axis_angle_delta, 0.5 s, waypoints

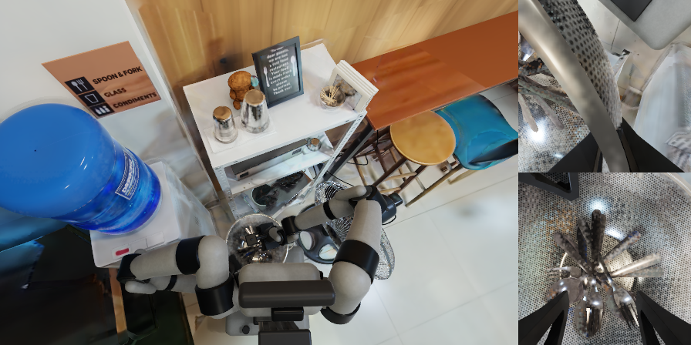R 170 40 -466, -11 46 -88, 97 26 1, 55. L 94 153 -544, 35 -21 -91, -53 76 -38, 11. Camera 36 56 680, 36 -2 -93, -3 -100 1

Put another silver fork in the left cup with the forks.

right position: -1.3 0.0 -0.2; rotation: 0.07 0.80 -0.59 1.0; gripper: 5.6
left position: 0.0 0.0 0.0; gripper: 0.0
